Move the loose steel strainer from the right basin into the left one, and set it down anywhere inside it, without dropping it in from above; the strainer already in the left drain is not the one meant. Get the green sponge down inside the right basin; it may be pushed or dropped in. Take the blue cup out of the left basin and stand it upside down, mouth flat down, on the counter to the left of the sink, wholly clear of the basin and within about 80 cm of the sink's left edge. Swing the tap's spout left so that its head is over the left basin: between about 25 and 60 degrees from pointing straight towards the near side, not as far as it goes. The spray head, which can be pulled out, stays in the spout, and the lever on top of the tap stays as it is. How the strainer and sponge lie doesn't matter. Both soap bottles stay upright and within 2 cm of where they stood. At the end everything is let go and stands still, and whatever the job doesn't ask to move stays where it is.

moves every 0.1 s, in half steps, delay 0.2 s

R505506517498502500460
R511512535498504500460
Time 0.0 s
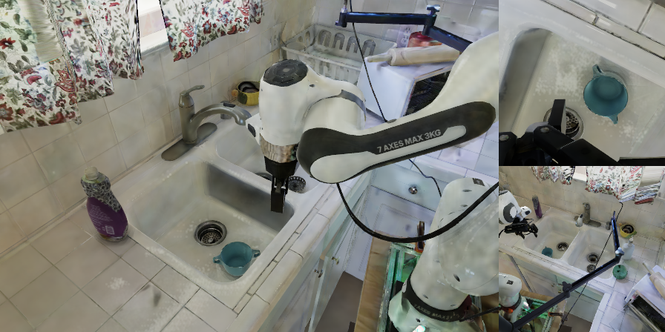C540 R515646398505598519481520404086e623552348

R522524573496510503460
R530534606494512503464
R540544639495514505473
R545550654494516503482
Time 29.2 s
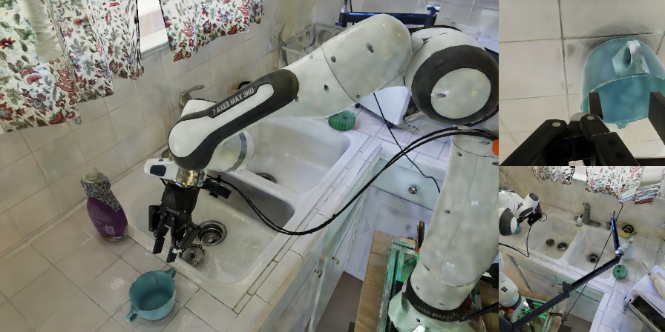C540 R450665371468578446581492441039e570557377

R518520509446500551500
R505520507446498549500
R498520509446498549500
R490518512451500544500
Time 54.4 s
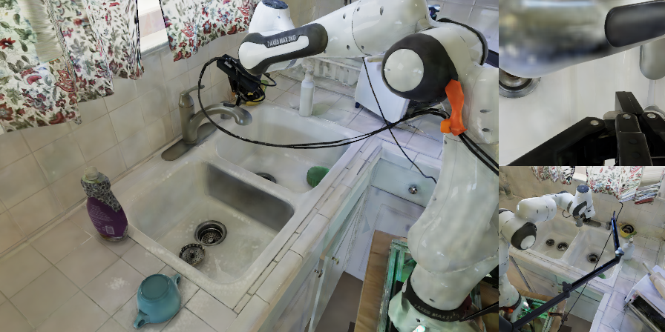C540 R488647505472594519424466555000e579563400

R488496413
R484494414504506499500
R480496416506506499500
R474498417506506499500
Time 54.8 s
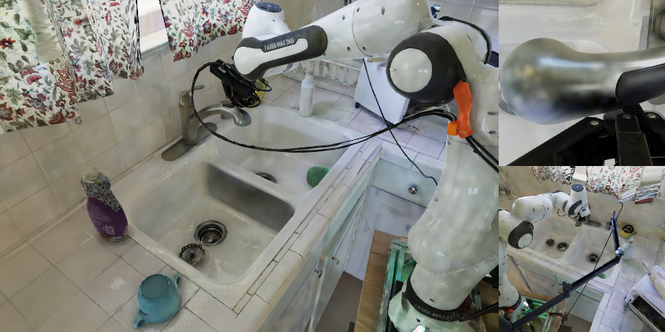C540 R484647496472594517423467554000e579561396

R469498420506504499500
R466500425506504499500
R462500430508504499500
R458500437508504499500
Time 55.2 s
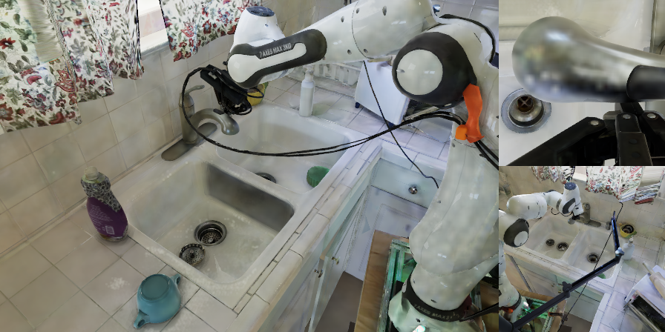C540 R478647486472594516423467555000e578559392

R454500439508504499500
R449498444508504500500
R444498451508504500500
R450498461508504500500
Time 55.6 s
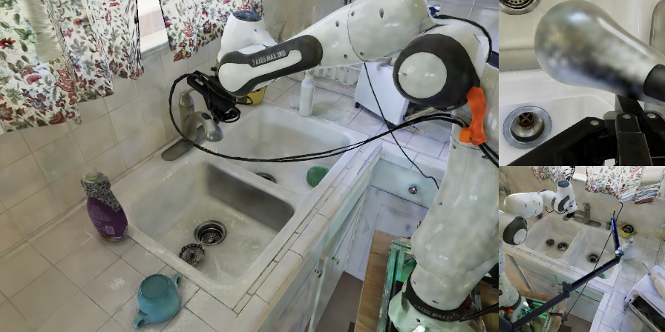C540 R470647477472595516423468555000e577559390

R454498472506502501500
R465500486507502503500
R475500497507502503500
R482500501506502501500
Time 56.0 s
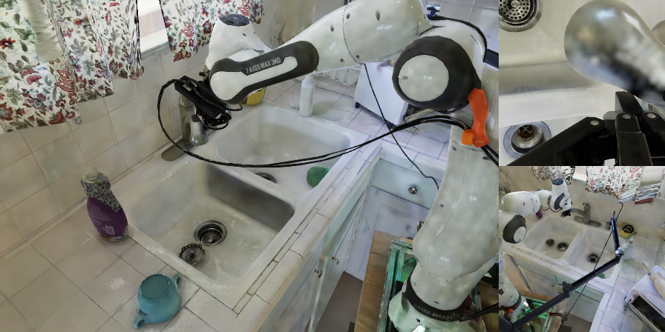C540 R464647470473595517423468555000e575559389

R484500503506502501500
R484500503506502501500
R486500503506502501500
R486500503507502503500
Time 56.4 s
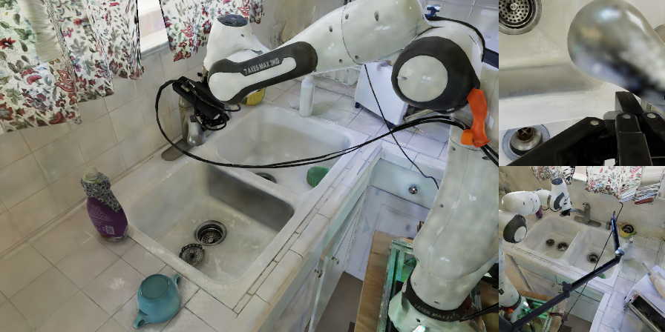C540 R464647470473595517423468555000e574559389

R490500502
R496500503
R503500504
R505500503
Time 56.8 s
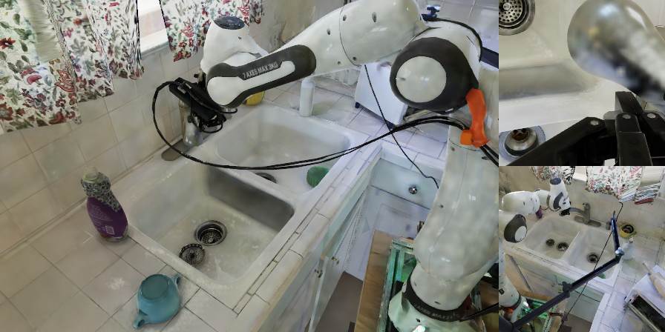C540 R461647470472594520424466555000e574559389

R506500501
R506502499
R508502499
R508502499
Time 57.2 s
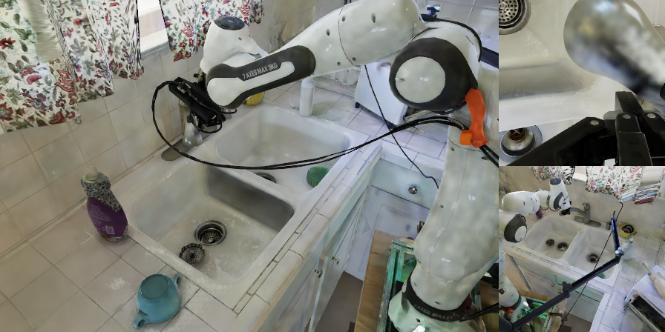C540 R461647471472594520424465555000e574559389

R508502499
R506502497
R506502497
R506500497
R504498497
R504496499
R522488500
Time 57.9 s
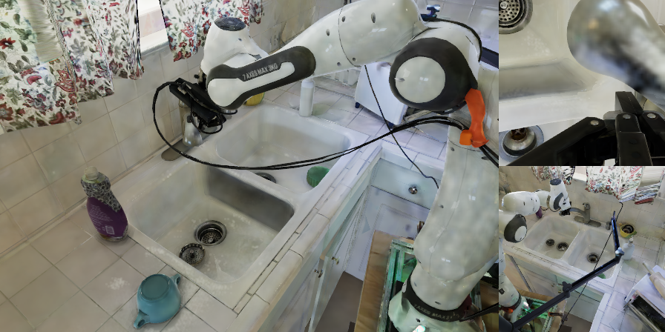C540 R461647471472594520424465555000e574559389

R541480502
R575460496500500500540
R601442487498498500540
R613422464498498500540
R619410441498498498540
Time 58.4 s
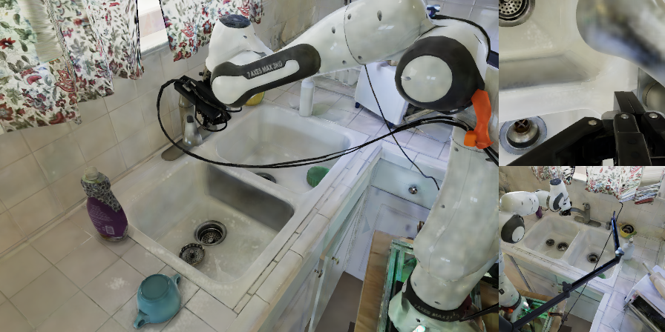C540 R466645472472594521425465556006e577557386

R606416427495496497540
R594426425495496497540
R572446438495496497540
R556466453496496499539
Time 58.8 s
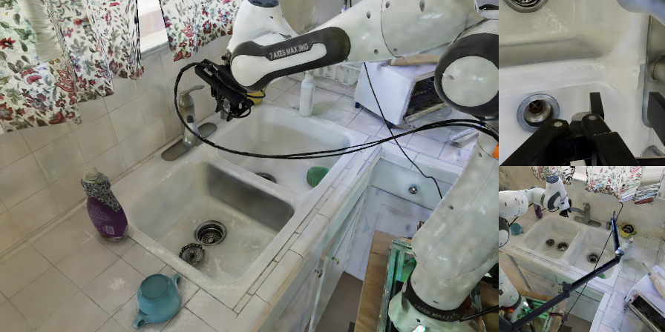C540 R480632468472593522425464556042e586551374

R535484469494496499531
R523498479494494499521
R512502486493494497513
R506504489494494499500
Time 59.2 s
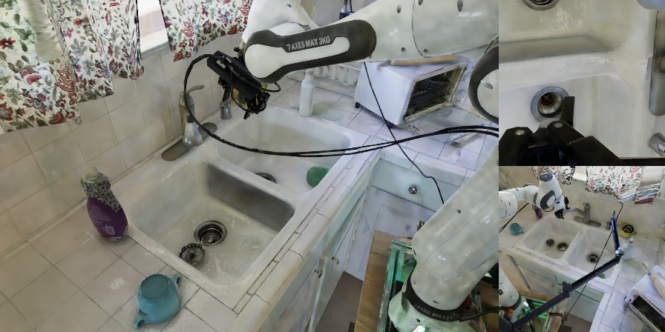C540 R488626462472593523425464556078e592549365

R504502489494496499500
R502500489494496499500
R503498493496496499500
R501496496
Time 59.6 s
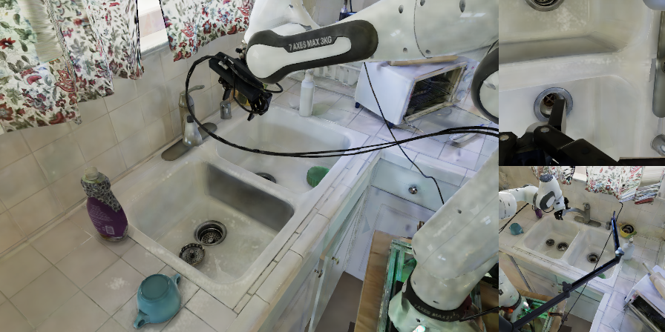C540 R489626461472593522425465556086e592549364

R497496496
R496496499
R496496499
R496498503
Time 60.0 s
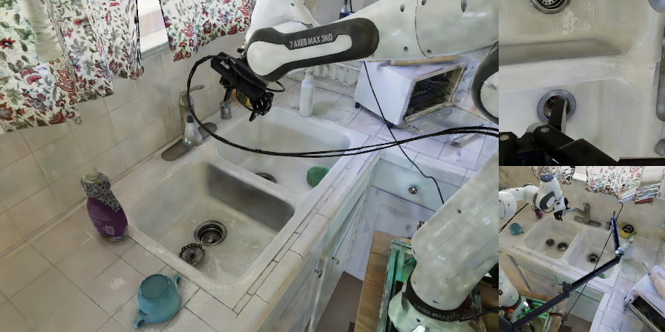C540 R489626460472594520424466555086e592549364

R496498503
R498498502
hold
hold
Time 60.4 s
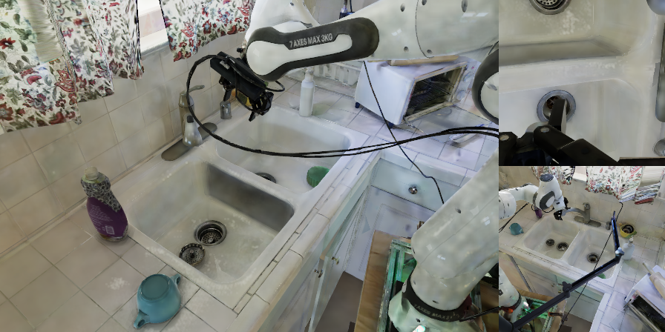C540 R489626460472594520424466555086e592549364

hold
hold
hold
hold
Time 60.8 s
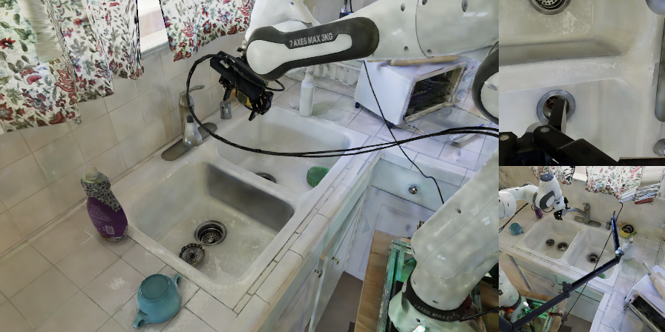C540 R489626460472594520424466555086e592549364

hold
hold
hold
hold
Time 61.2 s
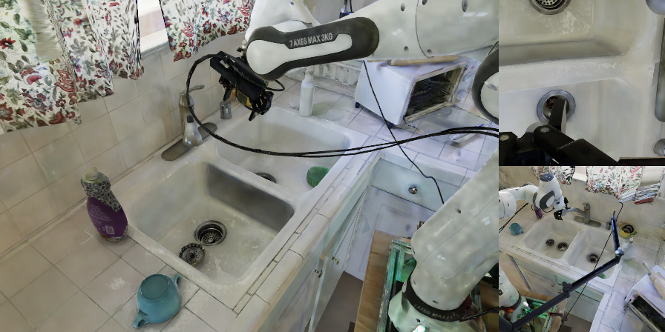C540 R489626460472594520424466555086e592549364

hold
hold
hold
hold
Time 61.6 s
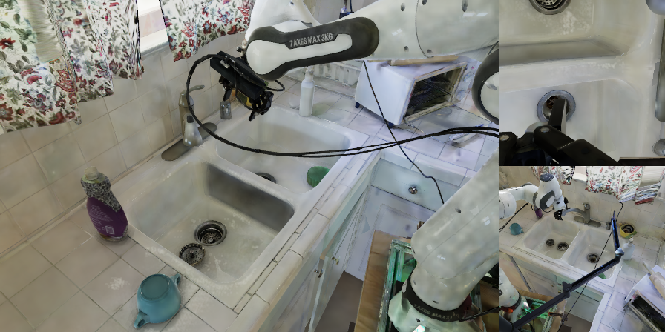C540 R489626460472594520424466555086e592549364

done
